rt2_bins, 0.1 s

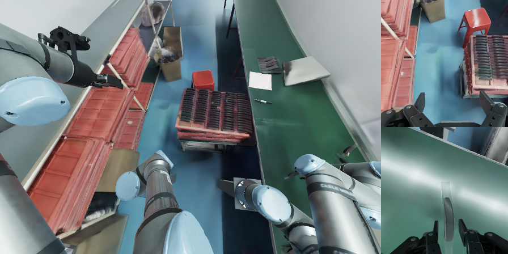R 127 -558 338, 0 0 -100, 92 39 0, 35. L 376 372 679, 47 1 -88, 0 -100 -2, 88. Camera 76 4 1009, 39 8 -92, 9 -99 -5

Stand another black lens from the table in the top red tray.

0 128 128 127 128 128 128 151 128 128 128 128 128 128 0
